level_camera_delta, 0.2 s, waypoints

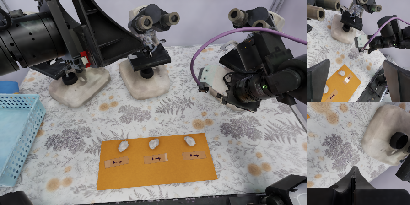R 233 410 321, -13 85 51, 29 -46 84, 0. L -58 173 261, 77 10 63, 59 -49 -64, 87. Camera 571, -1 79 61, 100 1 0

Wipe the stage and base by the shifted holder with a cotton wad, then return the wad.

R500502496495518495500 L500500500
